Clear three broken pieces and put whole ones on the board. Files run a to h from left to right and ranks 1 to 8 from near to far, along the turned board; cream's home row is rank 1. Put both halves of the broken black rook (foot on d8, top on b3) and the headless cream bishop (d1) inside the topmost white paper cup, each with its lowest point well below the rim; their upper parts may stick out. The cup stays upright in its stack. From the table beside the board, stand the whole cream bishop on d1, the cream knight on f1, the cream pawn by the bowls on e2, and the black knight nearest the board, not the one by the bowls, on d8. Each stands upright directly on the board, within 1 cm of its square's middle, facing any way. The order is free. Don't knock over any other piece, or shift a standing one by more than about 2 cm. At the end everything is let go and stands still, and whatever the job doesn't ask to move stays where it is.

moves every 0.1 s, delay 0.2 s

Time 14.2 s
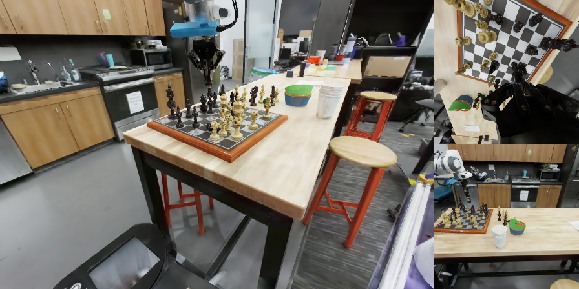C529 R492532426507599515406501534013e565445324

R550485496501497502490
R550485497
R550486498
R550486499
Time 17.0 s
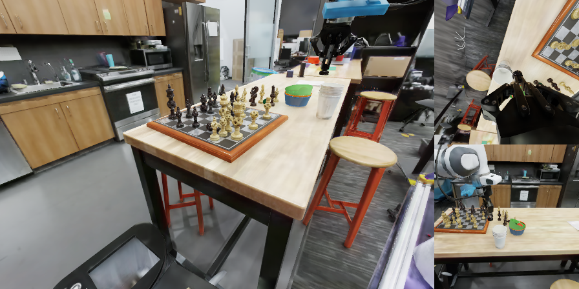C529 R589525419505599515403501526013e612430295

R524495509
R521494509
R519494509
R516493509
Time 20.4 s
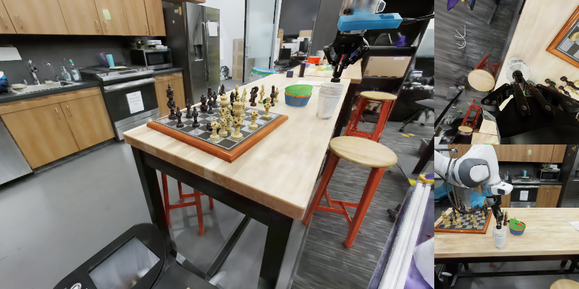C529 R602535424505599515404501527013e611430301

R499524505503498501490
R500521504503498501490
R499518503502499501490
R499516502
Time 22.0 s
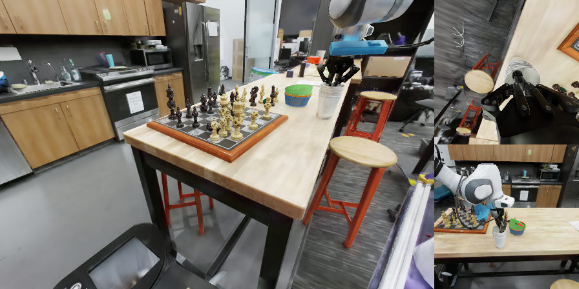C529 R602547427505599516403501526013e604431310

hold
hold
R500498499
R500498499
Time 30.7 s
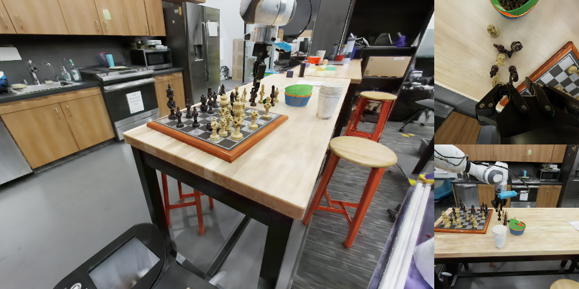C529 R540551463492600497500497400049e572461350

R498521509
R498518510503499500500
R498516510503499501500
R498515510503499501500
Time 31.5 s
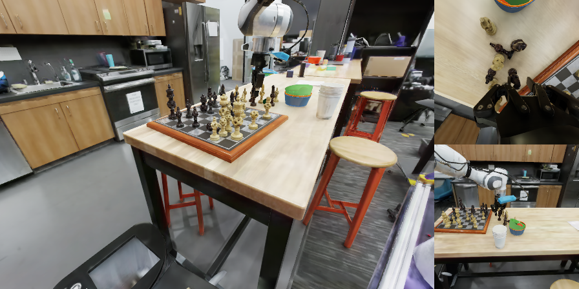C529 R539559462493600497500497400048e571463351

R499508510503500501500
R499507510503500501500
R499506510503499501500
R499506509503499501500
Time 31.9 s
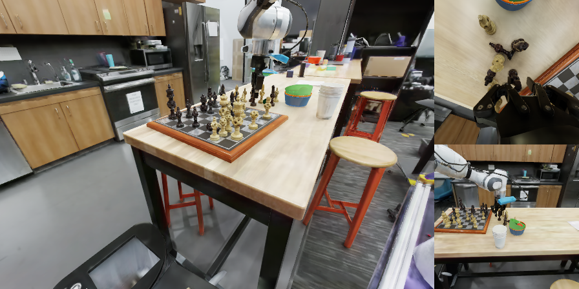C529 R539560462493600497500497400048e570464351

R499506508
R499504505
R499502503
R500500502
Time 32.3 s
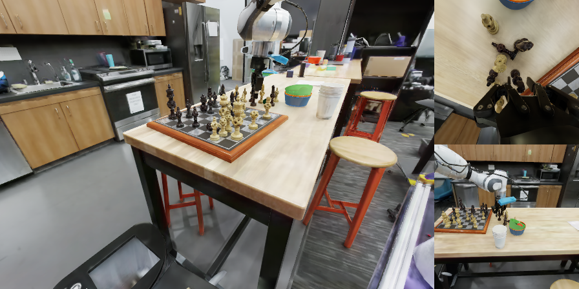C529 R539562464493600499500499400048e570464352

R500499502
R501498501
R501498501
hold
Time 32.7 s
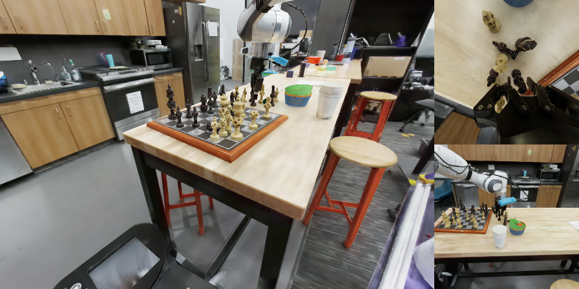C529 R539562464492600500501500400048e570465352

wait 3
R500499500500501500460
R500500500500501500460
R501500499499501500460
R500500499499500500465
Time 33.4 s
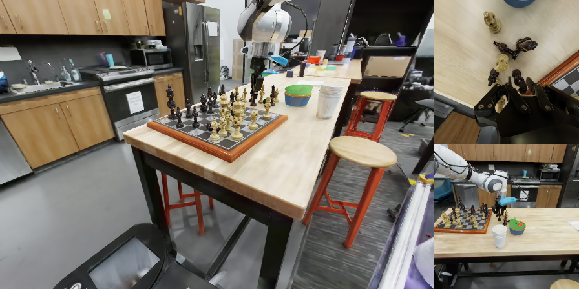C529 R539561465492600500501500400035e570465352

R500500499499500500474
R500500499499500500474
R500500499499500500474
hold
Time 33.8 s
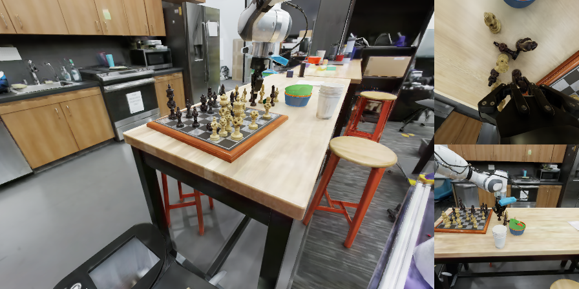C529 R539561465492600500501500400026e570465352

hold
hold
hold
hold
hold
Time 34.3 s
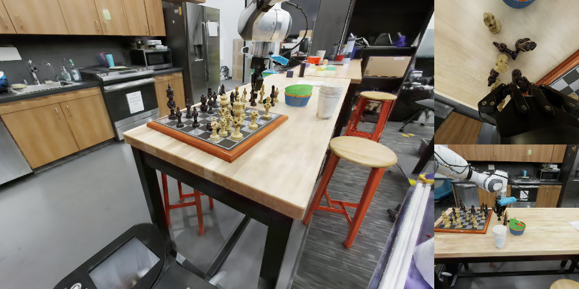C529 R539561464492600499501499400026e570465352

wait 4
R501489500
R502477500
R500464498
R498454495
R490451490
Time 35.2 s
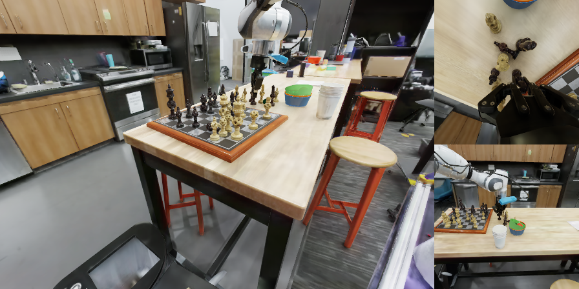C529 R539558465491600499501499400026e571464352

R484452485
R477458481
R473464478501501497490
R470470477501501496490
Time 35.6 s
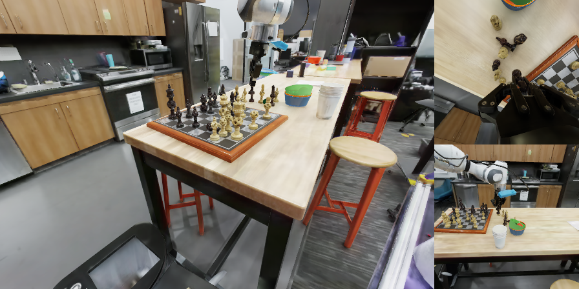C529 R533544463488599499502499400026e571461349

R469474476501501496490
R468477476501501496490
R467479476501501496490
R466481475501501496490
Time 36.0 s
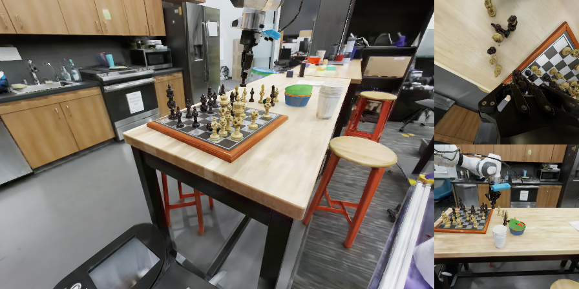C529 R522536458489599499502499400026e569458346

R465482475501501497490
R465484476501501497490
R465486476501501497490
R465488476501501496490
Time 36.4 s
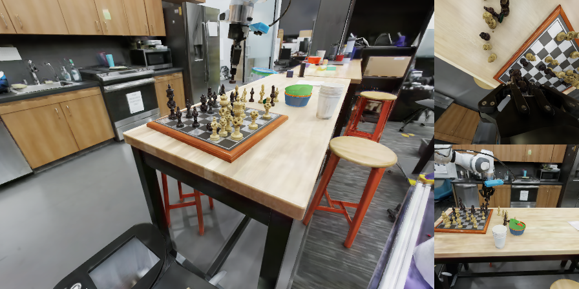C529 R510532451489599499502499400026e566457343

R464490476501501496490
R463492477501501496490
R462494479501501497490
R462498481502501497490
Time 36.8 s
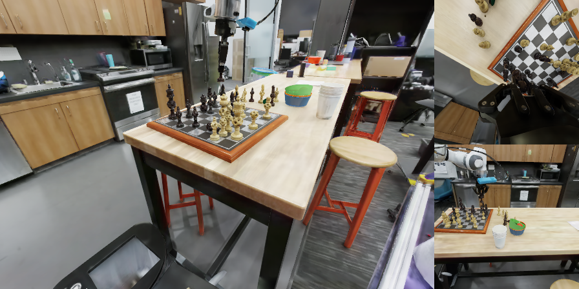C529 R497529444489599498502498400026e563458340

R462502482502501496490
R462507483502501496490
R461511484502501496490
R462517485503501496490
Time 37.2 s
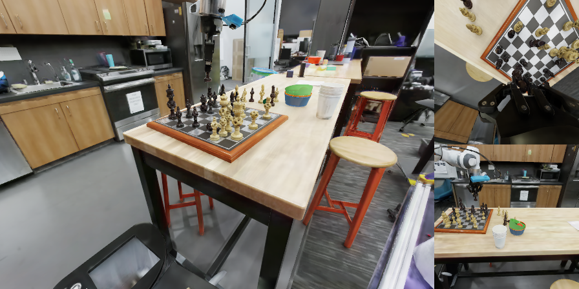C529 R484528437488599497502497400026e559459339

R464521487503501496490
R470529491503501496490
R475535495504501497490
R483540501504502498490
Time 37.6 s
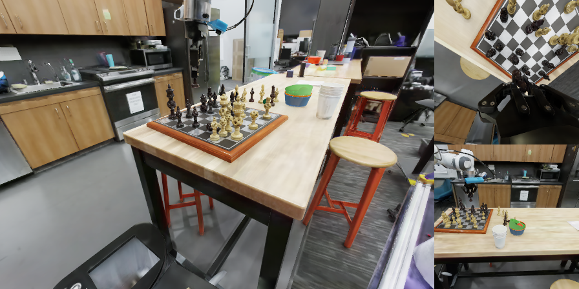C529 R473534431490599496502496400026e554463339

R489539505504502498490
R494533505504501498490
R496527504504501499490
R497521503504501499490
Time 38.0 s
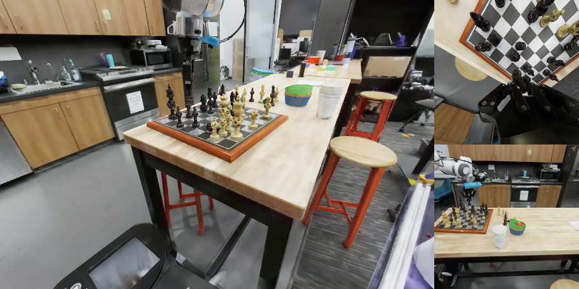C529 R469546430491600496501496400026e551468340

R498518502504501499490
R498515500504501499490
R499511500503501499490
R499510499503501499490
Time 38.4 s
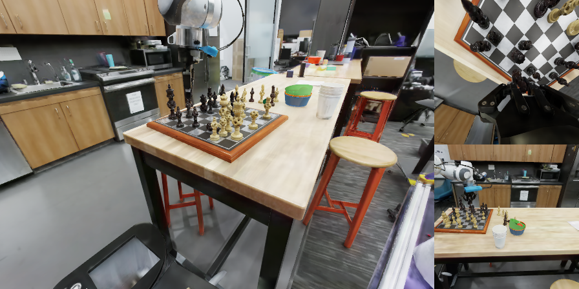C529 R468551431491600497501497400026e550470341

R499510500503501499490
R498511500503501500490
R498512500503501500490
R499510499503501500490
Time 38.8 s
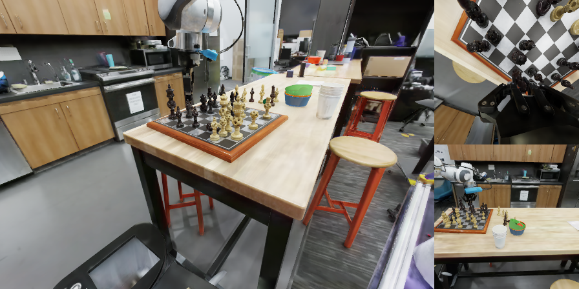C529 R468554431491600497501497400026e549471341

R499507499503500500490
R499504499503500500490
R499502499503500500490
R499502499503500500490
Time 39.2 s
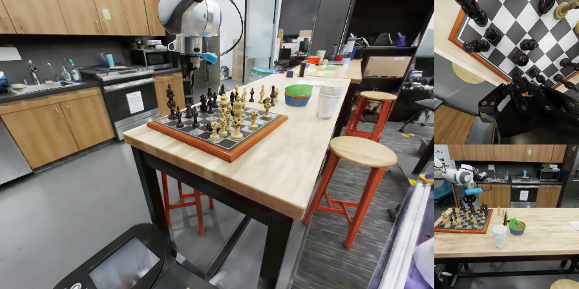C529 R468556431491600497501497400026e549472341

R500502499503500500490
R501501498
R503500498
R503500497
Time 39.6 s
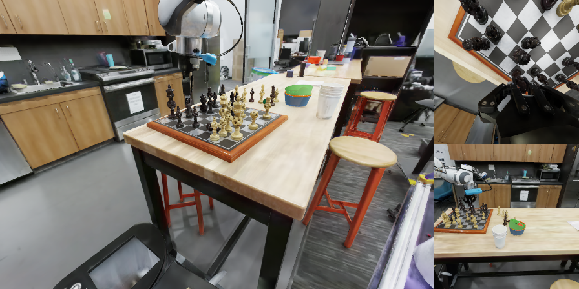C529 R467556432490600498501498400026e549471341

R503500497501501498514
R503500497500501498511
R503500498500501499511
R502499499
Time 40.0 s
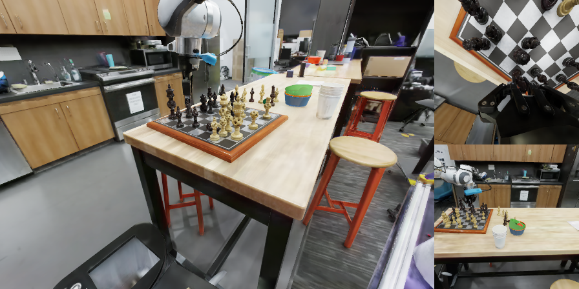C529 R467557431491600500501500400033e549470340

R500497501
R499496501
R499497501
hold
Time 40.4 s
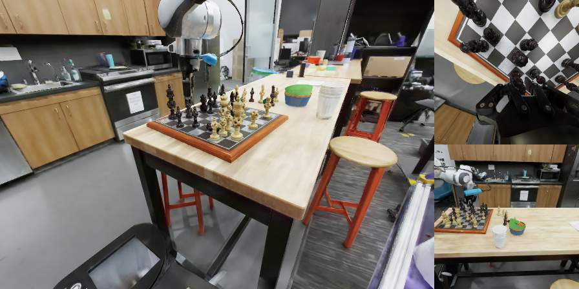C529 R468557431492600499500499400037e549470340

hold
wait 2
R501490501500500500508
R502480501500500500508
R503467501500500500506
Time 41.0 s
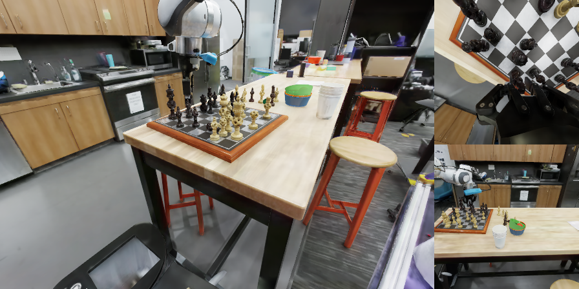C529 R468556431491600500500500400039e550469340

R505457500
R507453497499500498500
R509452495499501497500
R511459487498503494500
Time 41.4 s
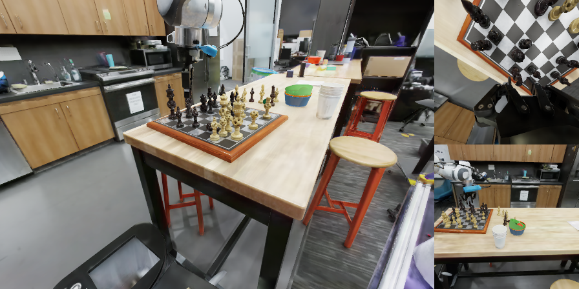C529 R468546431491600501500501400046e551466338

R513466480498505492500
R514478471498506490500
R515486464498507489500
R517497458497508488500
